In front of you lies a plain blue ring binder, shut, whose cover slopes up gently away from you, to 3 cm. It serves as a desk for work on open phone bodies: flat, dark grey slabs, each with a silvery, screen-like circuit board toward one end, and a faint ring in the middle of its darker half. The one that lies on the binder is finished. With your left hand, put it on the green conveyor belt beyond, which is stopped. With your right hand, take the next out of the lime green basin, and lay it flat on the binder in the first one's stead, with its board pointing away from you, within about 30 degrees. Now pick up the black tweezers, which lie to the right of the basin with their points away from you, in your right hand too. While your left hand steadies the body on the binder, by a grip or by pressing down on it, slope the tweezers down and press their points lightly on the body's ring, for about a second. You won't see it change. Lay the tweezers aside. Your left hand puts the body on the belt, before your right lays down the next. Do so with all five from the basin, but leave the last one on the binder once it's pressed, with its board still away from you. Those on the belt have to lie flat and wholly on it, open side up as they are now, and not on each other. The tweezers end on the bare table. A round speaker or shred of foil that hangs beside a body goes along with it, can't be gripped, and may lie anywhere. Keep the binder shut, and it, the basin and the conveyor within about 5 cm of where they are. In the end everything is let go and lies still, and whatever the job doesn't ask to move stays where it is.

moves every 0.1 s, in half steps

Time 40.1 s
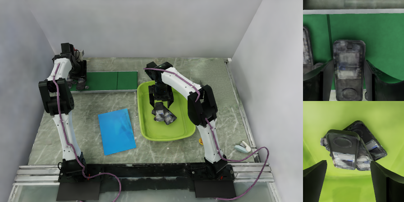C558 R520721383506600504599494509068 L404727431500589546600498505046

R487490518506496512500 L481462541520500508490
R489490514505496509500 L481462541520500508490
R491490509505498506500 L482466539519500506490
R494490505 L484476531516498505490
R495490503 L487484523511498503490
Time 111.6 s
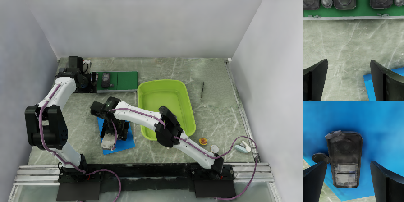C558 R465730350495599486400496508068 L424710397497585553600501505067

R531400509513528500500
R532356519526546507500
R537314537538574521500
R541284549546594533500
R577314571549616533500
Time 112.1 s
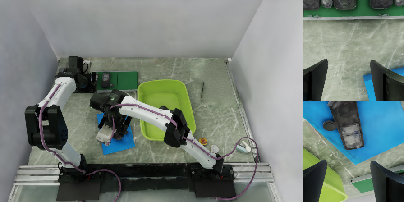C558 R469707354485599505408484536068 L424710397497585553600501505067

R614364590547632530500
R646432605542640525500
R655466618541642526500
R658478628545642535500
R654470628550638544500
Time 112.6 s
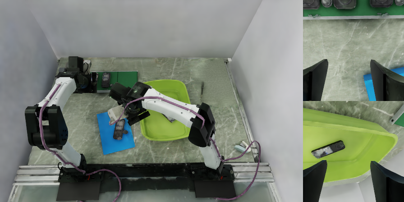C558 R497698367493593535457465583068 L424710397497585553600501505067

R646460622557630554500
R644452622563626562500
R642450623568620571500
R643452624571616576500
R637452625571606585500
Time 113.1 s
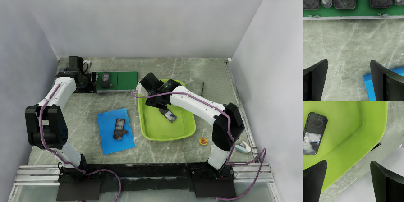C558 R524698384503580560524441578068 L424710397497585553600501505067

R630450626575598592500
R626448626578588599500 L509492491505496502500
R624444627580580603500 L517484480511492503500
R626456622580572603500 L547488451513492504500
R629470618578564604500 L577492422518494504500
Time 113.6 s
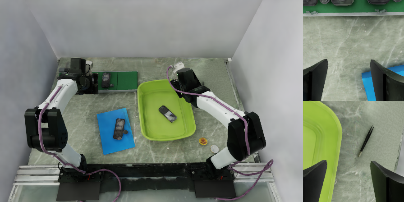C558 R557699404511556582586453520068 L428709393495584554600502505067

R626492608573554597467 L602504400520496503500
R621502604566548594467 L609512397521494501500
R593534594549538574475 L607530398520492499500
R570576579528528555500 L605546398517492498500
R543588557511518535500 L590562404513492500500
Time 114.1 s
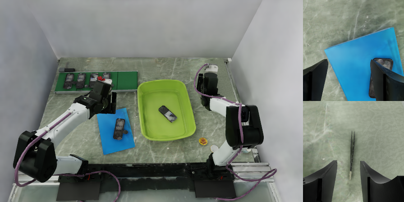C558 R580713416518544588598491484035 L452714371499580560600505495067

R530582541503514523500 L578570410510492502500
R525544532506512515500 L553556437509490500500
R525520530509512509500 L537540458508490498500
R524506526510512506500 L520524478506492495500
R521502523509510504500 L513518486504494495500
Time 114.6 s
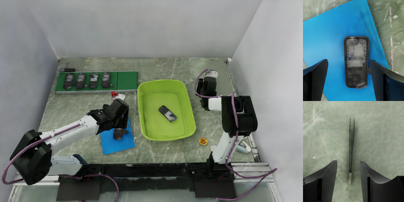C558 R582726418518550585598497481035 L464721359501579561599505491067

R518496522509510504500 L503520489
R517490520511508503500 L498518492
R515488521511508503500 L493518495503494501500
R515486521511508503500 L489518497503494501500
R516488519510508502500 L489518497503494501500
